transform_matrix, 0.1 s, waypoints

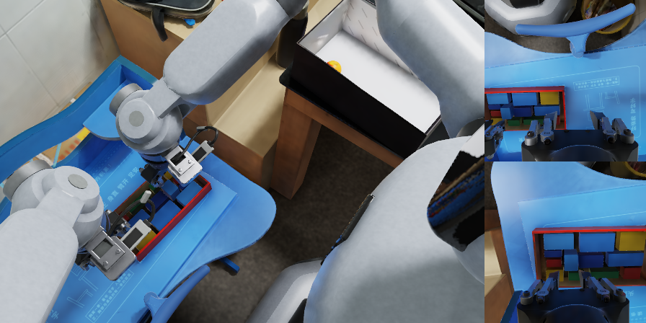R 462 -14 28, 11 -2 -99, 11 99 -1, 32. L 421 167 128, 11 -2 -99, 11 99 -1, 53. Camera 126 184 912, 24 -33 -91, -81 -58 0
right matrix: -0.988 0.111 0.110 0.462 0.110 0.994 -0.020 -0.014 -0.111 -0.007 -0.994 0.028; gripper: 0.032
left matrix: -0.987 0.114 0.112 0.421 0.112 0.993 -0.022 0.167 -0.113 -0.009 -0.994 0.128; gripper: 0.053

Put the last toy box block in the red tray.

right matrix: -0.988 0.104 0.112 0.457 0.103 0.995 -0.014 -0.028 -0.113 -0.003 -0.994 0.066; gripper: 0.030
left matrix: -0.987 0.119 0.112 0.422 0.117 0.993 -0.022 0.167 -0.114 -0.008 -0.993 0.127; gripper: 0.052
